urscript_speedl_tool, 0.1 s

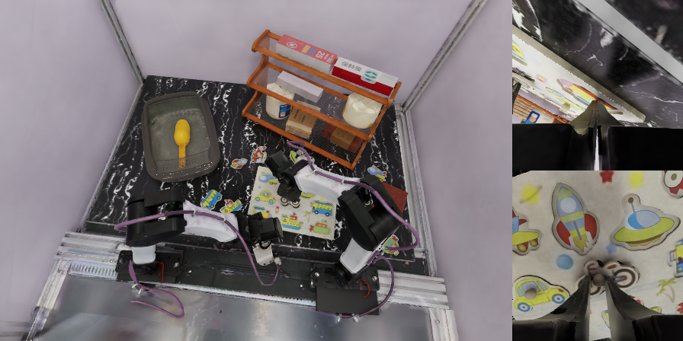R 122 941 415, 17 92 36, 90 0 -44, 11. L 16 960 339, 28 87 41, -85 42 -30, 0. Camera 975, 1 88 48, 100 -1 0

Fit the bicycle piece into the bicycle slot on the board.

speedl(in_tool([0.004, 0.000, -0.005, 0.00, 0.00, 0.00]), a=5) # right
rq_move(255) # right
speedl(in_tool([0.000, 0.000, 0.000, 0.00, 0.00, 0.00]), a=5) # left
rq_move(255) # left
